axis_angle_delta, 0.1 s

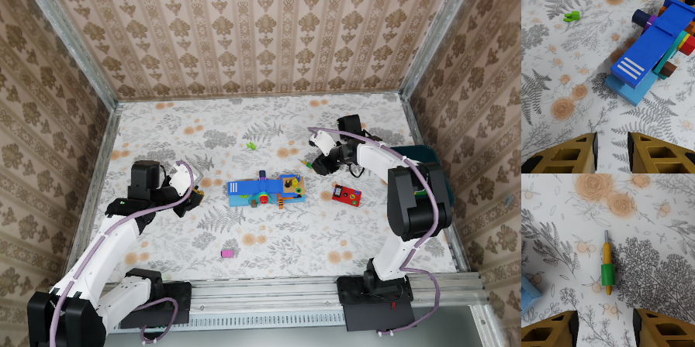R 391 -194 72, 37 39 -85, 74 -68 1, 38. L 261 179 150, 50 -56 -67, -74 -67 1, 21. Camera -138 -9 939, 49 1 -87, -3 -100 -2

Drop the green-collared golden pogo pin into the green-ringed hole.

right position: 0.4 0.2 -2.1; rotation: -0.07 -0.40 0.91 2.1; gripper: 3.8
left rotation: 0.07 0.99 -0.10 0.1; gripper: 2.0
